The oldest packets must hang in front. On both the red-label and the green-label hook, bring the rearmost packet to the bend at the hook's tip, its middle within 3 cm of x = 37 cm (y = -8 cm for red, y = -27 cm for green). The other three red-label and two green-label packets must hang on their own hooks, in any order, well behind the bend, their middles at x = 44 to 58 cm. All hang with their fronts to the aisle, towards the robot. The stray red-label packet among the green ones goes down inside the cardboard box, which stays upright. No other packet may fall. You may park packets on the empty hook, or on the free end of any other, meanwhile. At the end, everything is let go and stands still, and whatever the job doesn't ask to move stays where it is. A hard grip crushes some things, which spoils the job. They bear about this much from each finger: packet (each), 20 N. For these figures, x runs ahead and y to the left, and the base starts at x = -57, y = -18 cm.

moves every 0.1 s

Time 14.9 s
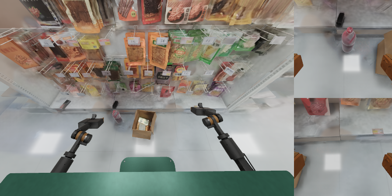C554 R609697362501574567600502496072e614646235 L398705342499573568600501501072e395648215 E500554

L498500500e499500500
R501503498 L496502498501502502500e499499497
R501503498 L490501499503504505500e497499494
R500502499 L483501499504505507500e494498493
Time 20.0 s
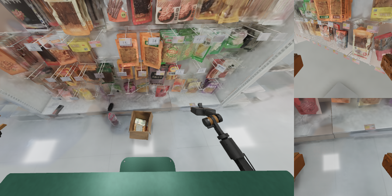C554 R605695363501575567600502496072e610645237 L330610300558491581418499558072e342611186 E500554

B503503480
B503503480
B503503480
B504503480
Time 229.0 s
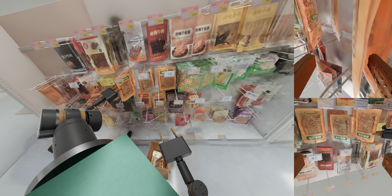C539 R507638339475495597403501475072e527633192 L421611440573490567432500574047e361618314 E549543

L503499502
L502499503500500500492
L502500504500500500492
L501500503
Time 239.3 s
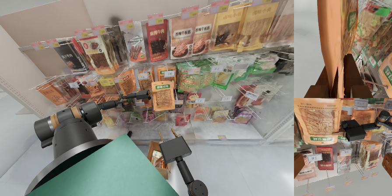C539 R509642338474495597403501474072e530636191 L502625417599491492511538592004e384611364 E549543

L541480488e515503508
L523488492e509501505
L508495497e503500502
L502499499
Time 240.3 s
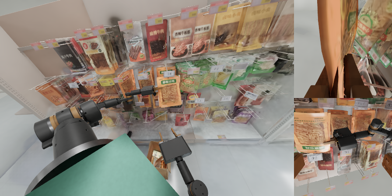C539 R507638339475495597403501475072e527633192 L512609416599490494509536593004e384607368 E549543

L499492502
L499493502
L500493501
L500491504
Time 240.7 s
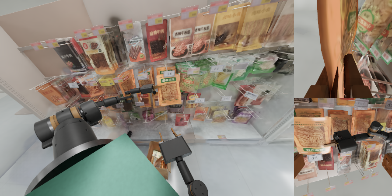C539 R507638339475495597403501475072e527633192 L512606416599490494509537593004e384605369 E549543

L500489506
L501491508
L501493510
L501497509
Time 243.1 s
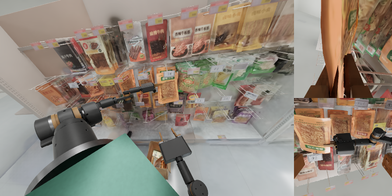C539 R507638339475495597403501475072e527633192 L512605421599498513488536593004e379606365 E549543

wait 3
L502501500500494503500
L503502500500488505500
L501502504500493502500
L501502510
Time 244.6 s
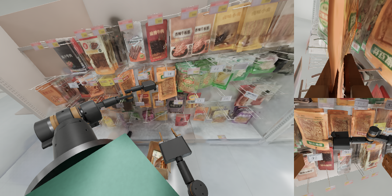C539 R507638339475495597403501475072e527633192 L514607433597499523478525594004e384608366 E549543

L501502513506499499500
L500501509504499499500
L501501509504498500500
L501502513507495501500
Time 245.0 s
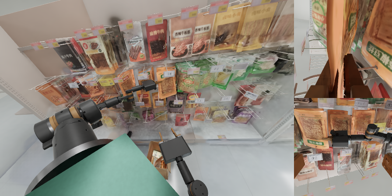C539 R507638339475495597403501475072e527633192 L514608438597497526475518595004e388611366 E549543

L502502513507494500500
L502501508504497500500
L501501509505496500500
L501502513507494500500
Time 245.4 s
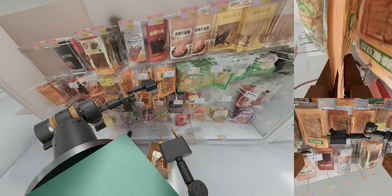C539 R507638339475495597403501475072e527633192 L515609443595495532468508594004e392616364 E549543

L503502513507494499500
L502502513506495499500
L502502513505492500500
L503501514504489500500
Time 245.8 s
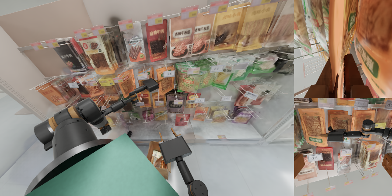C539 R507638339475495597403501475072e527633192 L515610448591492540459500591004e398621361 E549543

L502500509502493499500
L501500506
L501501506
L501501504500500500516
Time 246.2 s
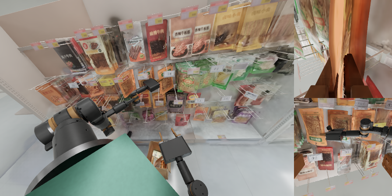C539 R507638339475495597403501475072e527633192 L516611452588491546454500589007e402625359 E549543

L500500501500500500516
L500499500500500500509
hold
hold
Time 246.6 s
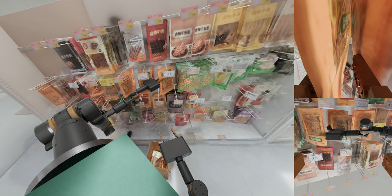C539 R507638339475495597403501475072e527633192 L516611452588491546453500589020e403625359 E549543

hold
L495500505500495500505
L490499509500491500505
L491498507500491500500
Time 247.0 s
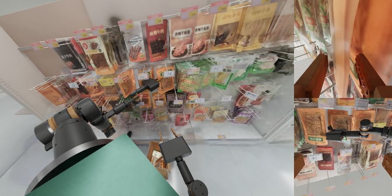C539 R507638339475495597403501475072e527633192 L514610454585491552447499585024e403626358 E549543

L491498507500491500505
L490498509500491500505
L492499508500492500500
L492500499500496499500
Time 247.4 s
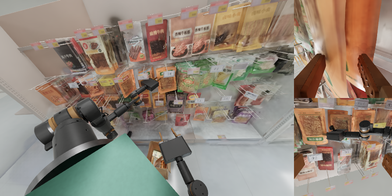C539 R507638339475495597403501475072e527633192 L510610458577491564436499577029e406630352 E549543

L490501492
L488502491
L489502491
L490502491
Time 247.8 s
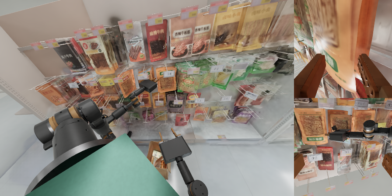C539 R507638339475495597403501475072e527633192 L506610454576490564436500577029e403632348 E549543

L489502491
L492502494
L494502493
L494500489
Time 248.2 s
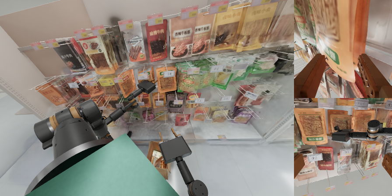C539 R507638339475495597403501475072e527633192 L502610450576490564436500577029e399633345 E549543

L493501488
L493501488
L493501488
L494501489
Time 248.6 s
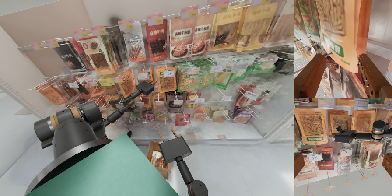C539 R507638339475495597403501475072e527633192 L499610445576490564436500577029e395633341 E549543

L495501492
L490490481
L483479467
L489489478
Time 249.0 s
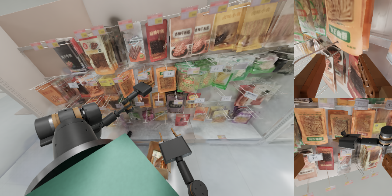C539 R507638339474495597403501474072e527633192 L494605436576490564436500576029e388632336 E549543

L497499494
hold
hold
hold
L492502501e495499497
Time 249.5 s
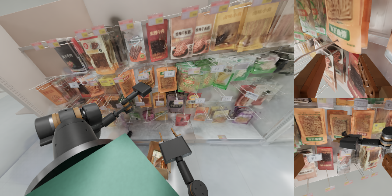C539 R509642338474495597403501474072e530636191 L496609434576490564435500576029e387635333 E549543

L469509503499499500500e485497485
L443516504e474495471
L425518501500498500500e468492461
L420515497500497501500e467488459
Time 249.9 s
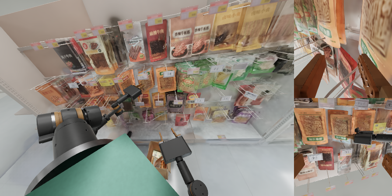C539 R507638339475495597403501475072e527633192 L469610436575490565435500576029e376629324 E549543

L430509493e471487465
L454505494e482490477
L483503498e493496491
L496501500
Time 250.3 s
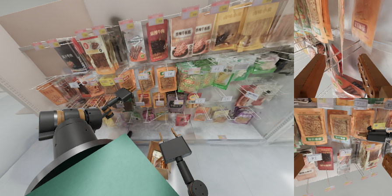C539 R509642338474495597403501474072e530636191 L455616433574491567433500574029e371630314 E549543

hold
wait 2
L506499503501499501500
L510499506501497501500
L512498507
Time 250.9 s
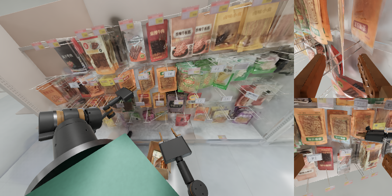C539 R509642338474495597403501474072e530636191 L458615435573491568432499573029e373631316 E549543

L512498507500498499500
L512498508501497500500
L513498507
L512498507500498500500
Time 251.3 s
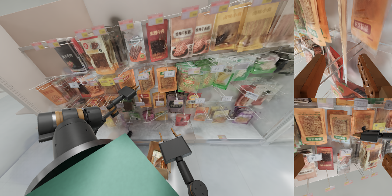C539 R509642338474495597403501474072e530636191 L463615438570491571429499570029e377633319 E549543

L509498506
L509498506
L509498509
L509498509
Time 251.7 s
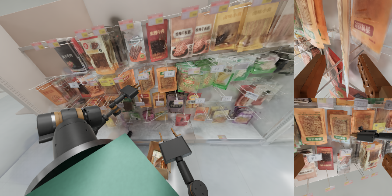C539 R509642338474495597403501474072e530636191 L466614441570491571428499570029e379634322 E549543

L508499508
L508499507
L507498506
L506498506
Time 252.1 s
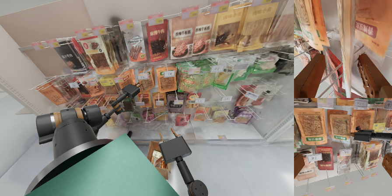C539 R509642338474495597403501474072e530636191 L469614444570491571428499570029e381634326 E549543

L505499505
L504499504
L504499504
L504499504
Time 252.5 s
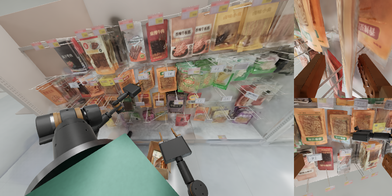C539 R509642338474495597403501474072e530636191 L471614446570491571428499570029e383634328 E549543

L504499504
L503500503500499500500
L503500502500499500492
L503499502500500500492
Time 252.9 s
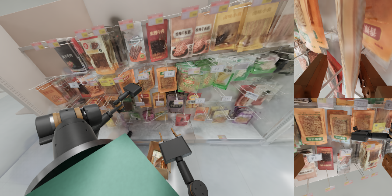C539 R509642338474495597403501474072e530636191 L473613447569491572428499569024e384634330 E549543

L503499502
L502499502
L502500502
L502500502
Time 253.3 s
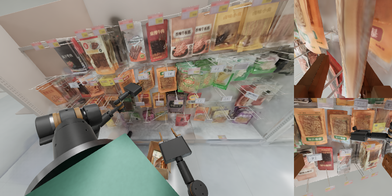C539 R509642338474495597403501474072e530636191 L473613448569491572428499569022e384635331 E549543

L502500502500500500491
L501500502500500500491
L501499502
L501499502
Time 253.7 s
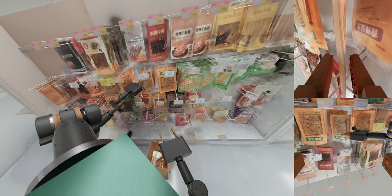C539 R509642338474495597403501474072e530636191 L474613449569491572428499569014e385634331 E549543

L501500502
L501500502
L501499503
L500499503
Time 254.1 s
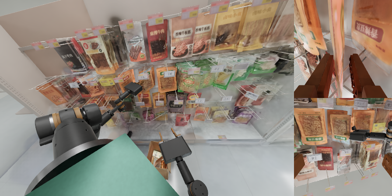C539 R509642338474495597403501474072e530636191 L474613450569491572428499569014e385634332 E549543

L500500501500500500491
L500500500500500500491
hold
hold
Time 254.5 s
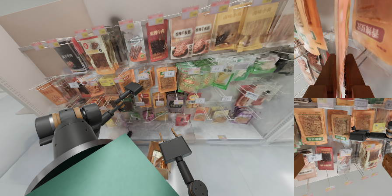C539 R509642338474495597403501474072e530636191 L475613450569491571428499570005e385634333 E549543

hold
hold
L500500500500500500506
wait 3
L499498497498506499500
L497495493496513499500
L495497494496514501500
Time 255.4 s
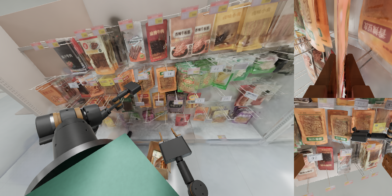C539 R507638339475495597403501475072e527633192 L472608450576492565435503576005e377625337 E549543

L496498494496515501500
L496500495495514500500
L496499494495513500500
L496499493494514500500
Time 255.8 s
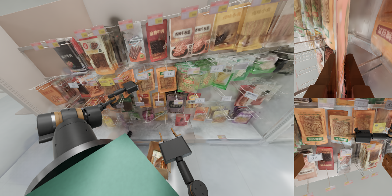C539 R507638339475495597403501475072e527633192 L470607446589496544456510589005e368612346 E549543

L496500493494515500500
L497500493495513499500
L498499494495511499500
L498499493494513498500
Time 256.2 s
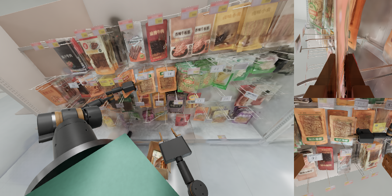C539 R507638339475495597403501475072e527633192 L469607443597497526476519595005e367604354 E549543

L498499492494514498500
L499498491493510499500
L499499489492506499500
L499498486493506499500
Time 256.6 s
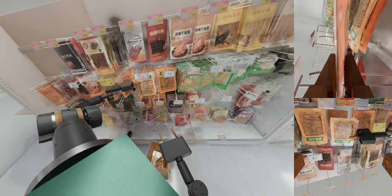C539 R507638339475495597403501475072e527633192 L469606438599496512490531595005e367599359 E549543

L499499492496503500500
L499499492498502500500
L499499487498503499500
L499500486498503499500
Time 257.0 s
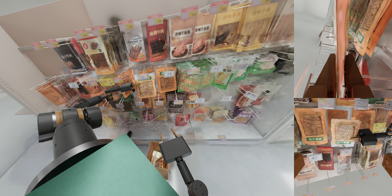C539 R507638339475495597403501475072e527633192 L468606434600496507495534594005e366598358 E549543

L499500486498503499500
L499499487498503499500
L499497487
L499495487
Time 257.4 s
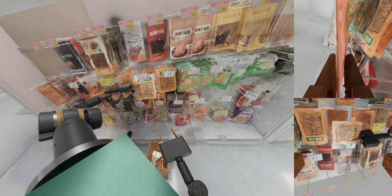C539 R507638339475495597403501475072e527633192 L468604427600495504498536593005e364598356 E549543

L500497491
L499498493
L499496491
L499498489
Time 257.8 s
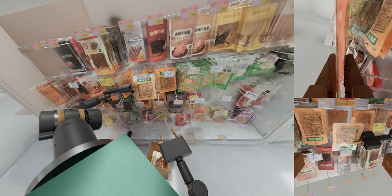C539 R507638339475495597403501475072e527633192 L468603424600495504498536593005e362598352 E549543

L499500489
L499504493
L499507496
L500508497
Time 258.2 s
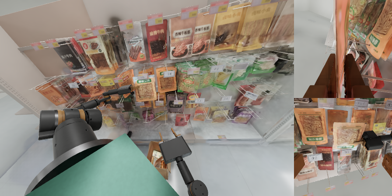C539 R507638339475495597403501475072e527633192 L468604421600495504498536593005e360600350 E549543

L500508498
L500508498
L500508498
L500508498
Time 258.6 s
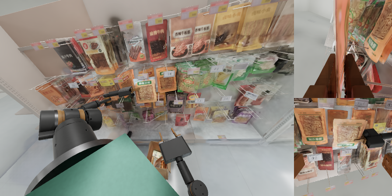C539 R507638339475495597403501475072e527633192 L468608420600495504498537593005e361601349 E549543

L500507499
L500506499
L501505498
L500505499
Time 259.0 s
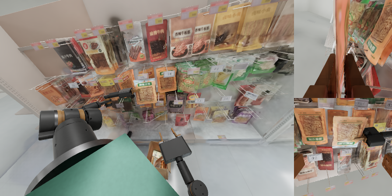C539 R507638339475495597403501475072e527633192 L468611420600495504498537593005e361602349 E549543

L500505499
L500504499
L500503499
L500503499
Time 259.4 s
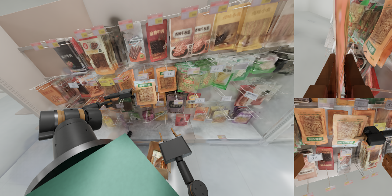C539 R507638339475495597403501475072e527633192 L468613419600495504498537593005e362603348 E549543

L500503499
L501503499
L501503499
L500502500
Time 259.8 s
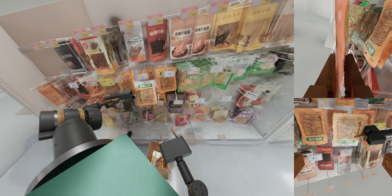C539 R507638339475495597403501475072e527633192 L468614419600495504498537593005e362603348 E549543

L500502500
L500502499
L500502499
L500502499
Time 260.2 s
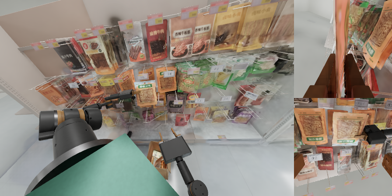C539 R507638339475495597403501475072e527633192 L468615419600495504498537593005e362604348 E549543

L500503499
L500503500
L500502500
hold
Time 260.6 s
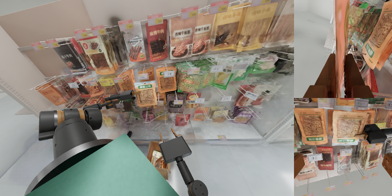C539 R507638339475495597403501475072e527633192 L468616419600495504498537593005e363605348 E549543

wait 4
L510503500e504504502
L535508501499499500500e515512508
L564508500e528519516
L583501495499501500500e539522522
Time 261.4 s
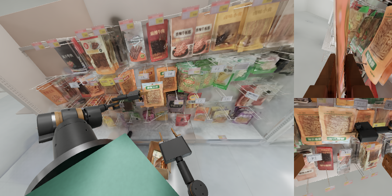C539 R509642338474495597403501474072e530636191 L484623418600496506496538593005e370613350 E549543

L590490490e544520525
L579483487502501498500e540514523
L550485490502501498500e527507516
L519493496e511502507
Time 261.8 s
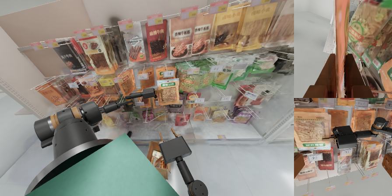C539 R507638339475495597403501475072e527633192 L514615414600495504498537593005e384615360 E549543

L504497500
hold
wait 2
L499487505500503499500
L498474509501506498500
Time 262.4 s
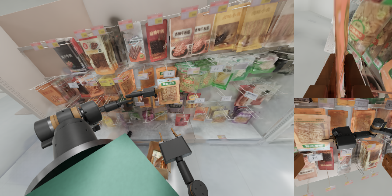C539 R507638339475495597403501475072e527633192 L514612416600494501501537593005e384613362 E549543

L498480508501503499500
L499490505
L500494502
L500493501
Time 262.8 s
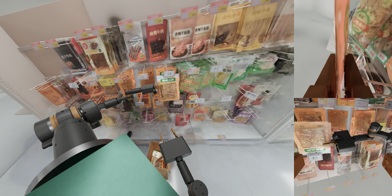C539 R507638339475495597403501475072e527633192 L514607417600493499503537593005e385610365 E549543

L500491504
L500489506
L500490508
L501493510
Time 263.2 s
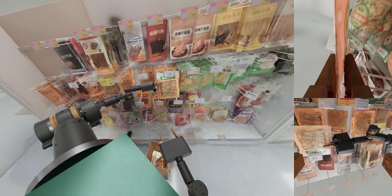C539 R507638339475495597403501475072e527633192 L514603420600493499503537593005e385607368 E549543

L501496509
L500499505
L500501503
L500502502
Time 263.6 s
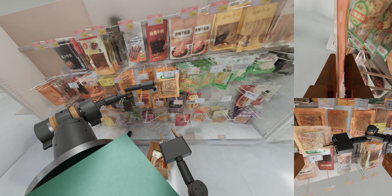C539 R507638339475495597403501475072e527633192 L514602422600493498504536593005e386606369 E549543

L500503501
L500504501
L500504501
L500502501
